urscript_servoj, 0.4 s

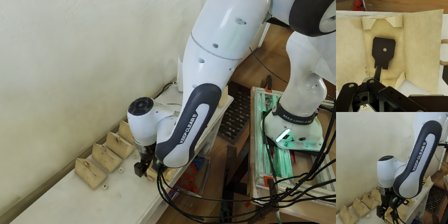R joints 41 38 -9 -125 19 161 36, 457 269 64, -2 0 -100, 32 95 -1, 88. Camera 298 571 764, 19 -64 -75, -96 -29 0
servoj([0.7176, 0.6710, -0.1548, -2.1851, 0.3247, 2.8102, 0.6287])
rq_move(1)

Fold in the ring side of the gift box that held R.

servoj([0.7250, 0.6455, -0.1504, -2.2274, 0.3386, 2.8450, 0.6404])
rq_move(0)
